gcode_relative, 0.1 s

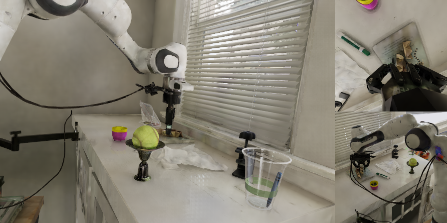R 591 280 39, -1 -1 -100, 36 93 -1, 35. Camera 317 -591 241, 29 95 -13, 96 -28 9

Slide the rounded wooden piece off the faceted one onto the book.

G91 G1 X0.0 Y0.0 Z0.0 A0.0 B0.0 C0.0 S35.8
